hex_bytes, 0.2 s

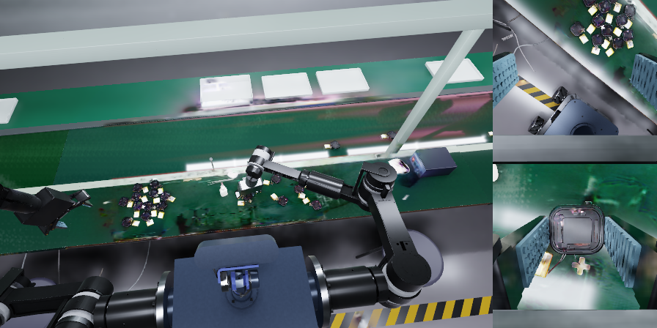R -25 1197 610, -8 97 24, 95 1 30, 45. L -549 843 367, -5 96 29, 71 -17 68, 84. Camera 1246, -2 84 54, 100 3 0

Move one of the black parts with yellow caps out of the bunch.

78F6947D280080080096B800800800800800800000
